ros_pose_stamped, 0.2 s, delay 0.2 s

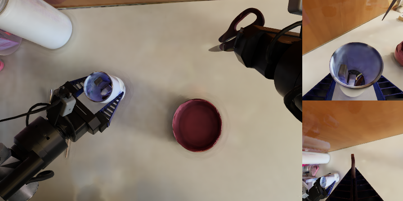R 464 -200 236, 58 44 -69, -3 -83 -56, 6. L 397 93 75, 68 -59 -43, -66 -75 0, 66. Camera 303 -200 861, 7 24 -97, 2 -97 -24
right_pose: {position: {x: 0.4642, y: -0.1998, z: 0.2365}, orientation: {x: -0.913, y: 0.104, z: -0.284, w: 0.275}}
right_gripper: {position: 0.0058}
left_pose: {position: {x: 0.3966, y: 0.0932, z: 0.0746}, orientation: {x: 0.791, y: -0.297, z: 0.502, w: 0.186}}
left_gripper: {position: 0.0662}

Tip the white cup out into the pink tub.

right_pose: {position: {x: 0.4642, y: -0.1999, z: 0.2364}, orientation: {x: -0.913, y: 0.104, z: -0.284, w: 0.275}}
right_gripper: {position: 0.0000}
left_pose: {position: {x: 0.3975, y: 0.0912, z: 0.0785}, orientation: {x: 0.788, y: -0.299, z: 0.505, w: 0.188}}
left_gripper: {position: 0.0253}
